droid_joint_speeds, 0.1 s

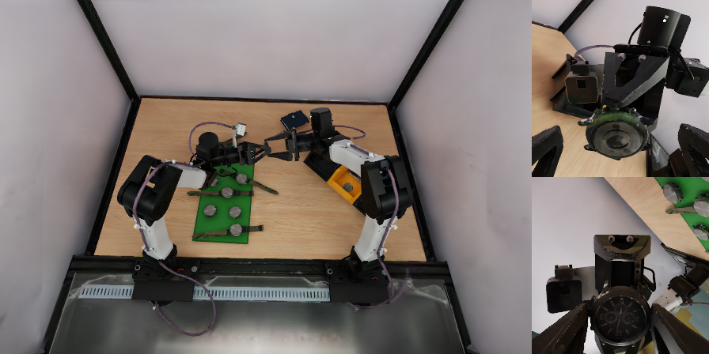R joints 19 106 69 0 -70 100, 352 -14 201, -5 98 -21, -71 -18 -68, 47. L joints -24 103 44 58 50 -49, 344 4 203, 26 -97 -2, -63 -18 76, 88. Camera -203 19 972, 50 -2 -87, 1 -100 3

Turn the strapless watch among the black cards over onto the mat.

[0.00, 0.00, 0.00, -0.01, 0.00, 0.00, 0.61, 0.02, 0.02, 0.07, -0.05, 0.06, 0.02, 0.10]
